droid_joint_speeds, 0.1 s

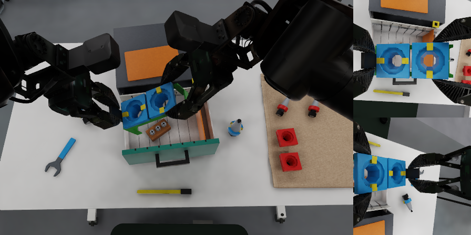R joints -80 -36 63 -107 -34 56 64, 442 26 315, -9 62 -78, 99 15 1, 64. L joints -108 56 -91 -120 60 67 -44, 423 136 289, 6 -37 -93, -99 -17 0, 26. Camera 174 -3 850, 39 1 -92, 0 -100 -1

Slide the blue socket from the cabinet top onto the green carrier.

[0.00, 0.00, 0.00, 0.00, 0.00, 0.01, 0.00, 0.76, 0.00, 0.01, 0.00, 0.00, -0.01, -0.01, -0.02, 1.00]
